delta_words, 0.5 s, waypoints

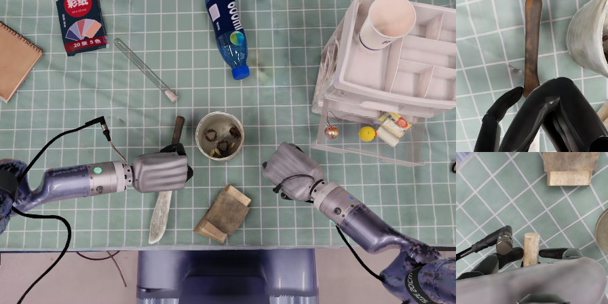R 110 749 37, 1 100 -3, -81 3 59, 19, tips 2 96 115, -12 116 143, -13 78 80, -33 85 79, -50 86 72. L -141 754 64, -3 99 16, 99 6 -16, 24, tips 13 95 116, 35 118 142, 29 86 80, 43 86 70, 61 88 61. Camera 801, -2 99 11, 100 2 0

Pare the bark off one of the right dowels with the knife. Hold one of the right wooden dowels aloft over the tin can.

R left 1 up 6 tipaway 0 close 19 L right 1 up 7 away 3 tipaway 0 close 24i500500500l500500500
